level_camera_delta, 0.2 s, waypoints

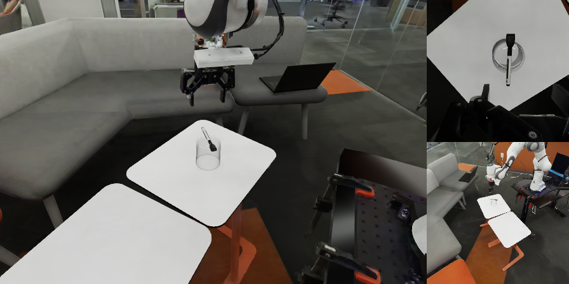R -2 356 648, 0 100 -1, -95 0 -32, 88. Camera 569, 3 61 79, 100 -4 0

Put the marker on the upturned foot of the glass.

done
